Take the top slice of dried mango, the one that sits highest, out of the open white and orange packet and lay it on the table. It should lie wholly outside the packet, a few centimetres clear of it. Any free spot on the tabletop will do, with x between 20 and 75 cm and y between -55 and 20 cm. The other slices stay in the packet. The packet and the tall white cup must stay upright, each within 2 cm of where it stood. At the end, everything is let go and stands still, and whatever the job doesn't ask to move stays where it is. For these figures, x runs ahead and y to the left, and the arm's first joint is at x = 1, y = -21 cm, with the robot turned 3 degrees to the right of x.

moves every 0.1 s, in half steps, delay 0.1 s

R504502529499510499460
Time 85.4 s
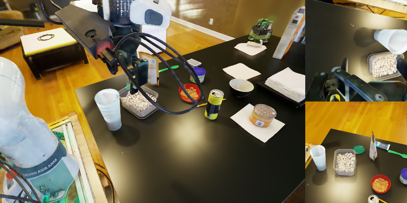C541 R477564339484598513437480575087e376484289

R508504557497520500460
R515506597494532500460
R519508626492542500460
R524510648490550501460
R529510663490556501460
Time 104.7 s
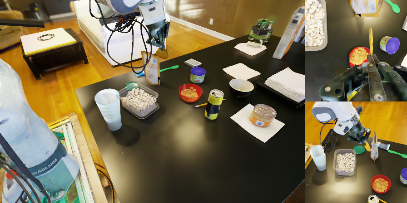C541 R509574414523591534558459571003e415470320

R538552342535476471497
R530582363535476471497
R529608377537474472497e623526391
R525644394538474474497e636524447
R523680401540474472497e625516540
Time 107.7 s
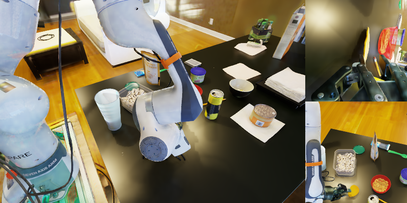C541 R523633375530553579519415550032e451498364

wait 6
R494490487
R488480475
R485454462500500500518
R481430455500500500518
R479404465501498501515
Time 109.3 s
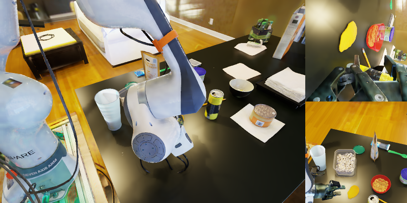C541 R521617365531553579516415551049e443484351

R487480504501502507500
R489490502500502508500
R490494501498500507500
R493496498498500507500
R496496498
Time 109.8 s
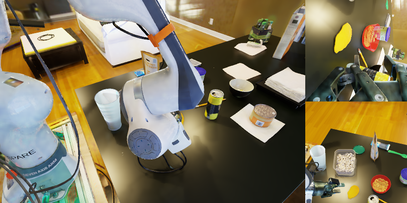C541 R519614366531552579517415549049e440480344

R499496499
R500496500
hold
hold
hold
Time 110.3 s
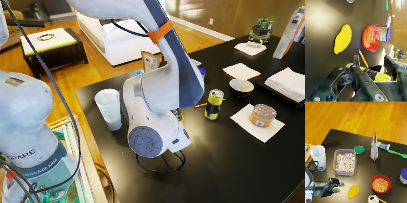C541 R519613366530553579519415549049e439479342

hold
hold
hold
hold
hold
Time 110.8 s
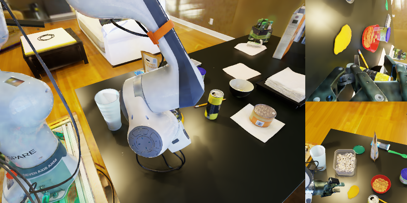C541 R519613366530553579519415549049e439479342

hold
hold
hold
hold
hold
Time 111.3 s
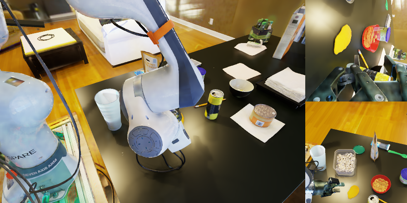C541 R519613366530553579519415549049e439479342

hold
hold
hold
hold
hold
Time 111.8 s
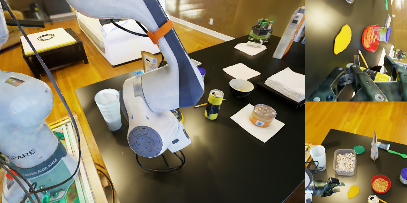C541 R519613366530553579519415549049e439479342

done
